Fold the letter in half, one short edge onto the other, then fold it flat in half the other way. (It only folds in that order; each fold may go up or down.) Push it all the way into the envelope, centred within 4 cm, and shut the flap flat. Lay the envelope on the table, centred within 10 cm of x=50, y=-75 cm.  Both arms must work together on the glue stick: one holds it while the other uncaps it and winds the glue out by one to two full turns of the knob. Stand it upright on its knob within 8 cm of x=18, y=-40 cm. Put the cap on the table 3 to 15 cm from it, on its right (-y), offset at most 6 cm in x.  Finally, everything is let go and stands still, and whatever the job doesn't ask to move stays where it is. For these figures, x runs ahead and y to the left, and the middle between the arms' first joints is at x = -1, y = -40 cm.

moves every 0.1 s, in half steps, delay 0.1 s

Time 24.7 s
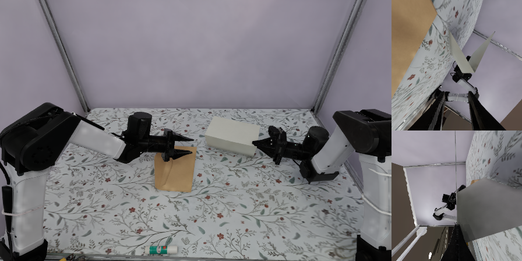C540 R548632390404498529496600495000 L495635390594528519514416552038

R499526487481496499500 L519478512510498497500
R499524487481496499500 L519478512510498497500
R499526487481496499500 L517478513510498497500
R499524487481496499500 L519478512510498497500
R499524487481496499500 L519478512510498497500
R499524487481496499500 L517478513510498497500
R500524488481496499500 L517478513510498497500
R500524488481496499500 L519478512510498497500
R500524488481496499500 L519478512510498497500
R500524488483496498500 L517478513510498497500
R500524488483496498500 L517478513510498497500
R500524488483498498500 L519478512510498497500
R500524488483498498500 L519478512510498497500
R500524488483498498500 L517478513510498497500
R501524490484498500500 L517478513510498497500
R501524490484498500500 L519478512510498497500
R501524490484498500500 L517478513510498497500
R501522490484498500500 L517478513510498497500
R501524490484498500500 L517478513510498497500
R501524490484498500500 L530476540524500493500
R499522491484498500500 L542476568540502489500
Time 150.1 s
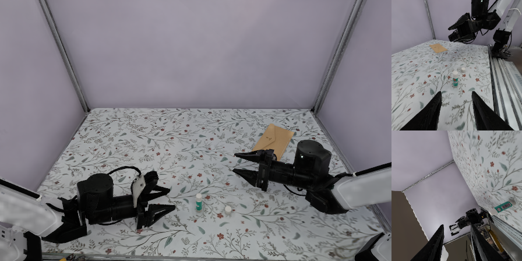C540 R526620357410512542491588454045 L481632337592525531533499406049

L494510506
L494510506
L494510506
L494510506
L494510506
L494508506
L495510503
L497508502
L497506499
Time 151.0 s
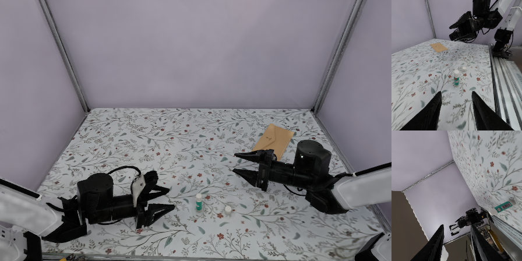C540 R526620357410512542491588454045 L480633337591526532533499406049

L497504499
L497504499
hold
hold
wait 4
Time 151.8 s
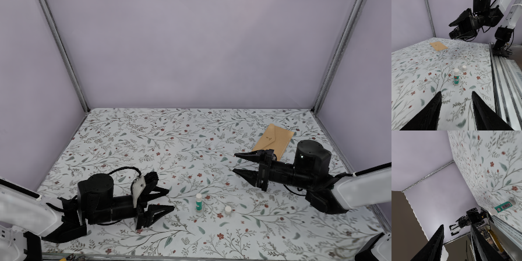C540 R526620357410512542491588454045 L480634337591527532533499406049

L501496502
L501494502
L501494502
L501494502
L501494502
L501494502
L501494502
L501494502
L501494502
L501494502
L501494502
L501494502
L501496502
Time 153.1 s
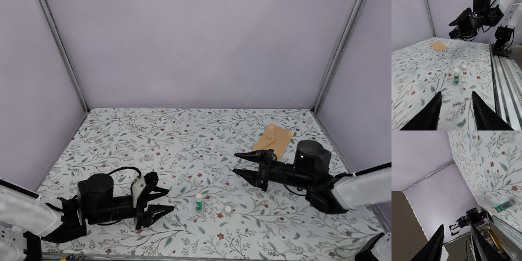C540 R526620357410512542491588454045 L480634337591527532533499406049

done
